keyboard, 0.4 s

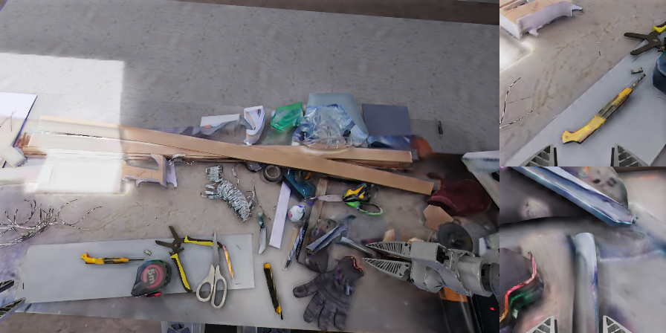R 363 683 23, -45 87 20, 44 2 90, 29. L -462 552 -61, 46 74 48, 72 0 -69, 38. Camera 706, 3 92 38, 100 -4 0

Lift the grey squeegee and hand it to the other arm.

R> r1 w1 L> x1
